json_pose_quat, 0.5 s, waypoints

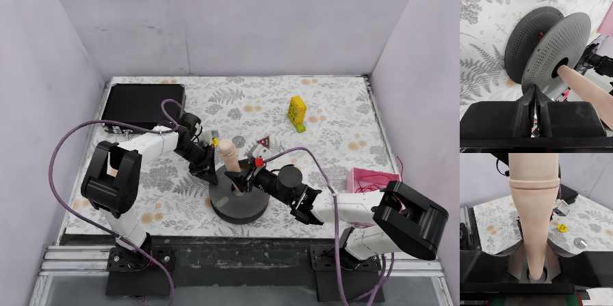R 224 29 181, 56 83 -2, 83 -56 -1, 36. L 235 84 79, -11 -62 -78, -16 -76 63, 0. Camera -181 22 943, 51 1 -86, 0 -100 -2
{"right": {"position": [0.224, 0.029, 0.181], "rotation": [0.330, -0.633, -0.334, -0.616], "gripper": 0.036}, "left": {"position": [0.235, 0.084, 0.079], "rotation": [0.333, 0.938, -0.092, -0.025], "gripper": 0.000}}

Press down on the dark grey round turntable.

{"right": {"position": [0.219, 0.021, 0.123], "rotation": [0.332, -0.628, -0.332, -0.621], "gripper": 0.030}, "left": {"position": [0.235, 0.087, 0.075], "rotation": [0.320, 0.943, -0.094, -0.026]}}
